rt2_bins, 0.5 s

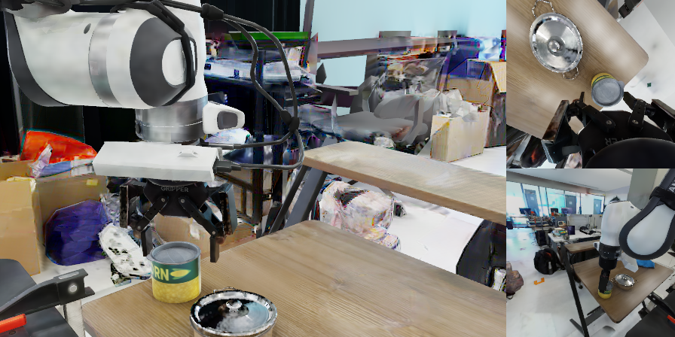R 508 232 45, 1 0 -100, -69 72 -1, 84. Camera 201 -359 378, 56 77 -30, 81 -58 0

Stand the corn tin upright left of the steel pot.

0 123 125 163 128 127 127 0
